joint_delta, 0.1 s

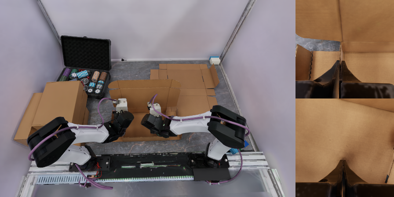R joints 65 96 45 -12 31 44, 198 -27 21, 64 15 -76, 23 -97 0, 0. L joints -52 77 20 18 -45 -31, 260 146 52, 89 1 -46, 2 -100 0, 1. Camera -160 26 866, 54 -2 -84, -3 -100 1

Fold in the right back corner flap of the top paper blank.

R498506484506497506500 L486535481569476513499
